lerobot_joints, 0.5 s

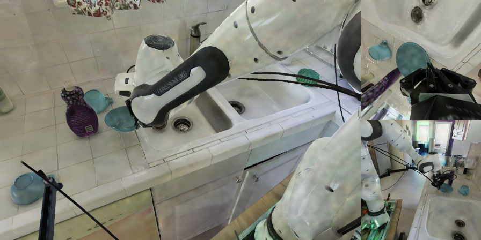R joints 22 -6 -2 -143 6 156 -89, 507 183 88, 28 15 -95, -93 -22 -31, 3. Camera -20 378 659, 58 -41 -71, -58 -81 0
{"j1.pos": 21.8, "j2.pos": -5.9, "j3.pos": -2.4, "j4.pos": -143.1, "j5.pos": 5.9, "j6.pos": 155.5, "j7.pos": -89.0, "grip.pos": 4}

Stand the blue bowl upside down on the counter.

{"j1.pos": 21.8, "j2.pos": -5.4, "j3.pos": -5.6, "j4.pos": -129.9, "j5.pos": 19.4, "j6.pos": 123.6, "j7.pos": -87.6, "grip.pos": 0}
